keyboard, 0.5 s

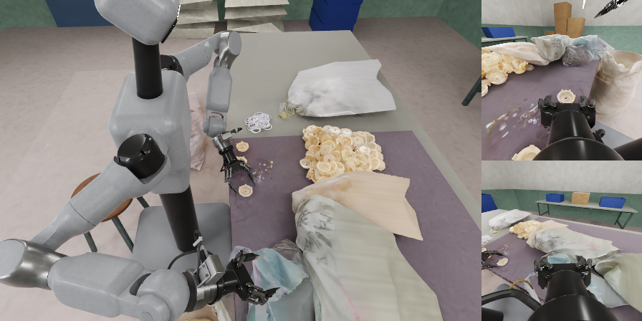R 73 737 286, 74 56 37, 46 -2 -89, 88. L 21 970 724, 45 53 -72, -85 -1 -53, 85. Camera 991, 0 74 67, 100 0 0

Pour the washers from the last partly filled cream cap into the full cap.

L> a5 r28 w8 z3
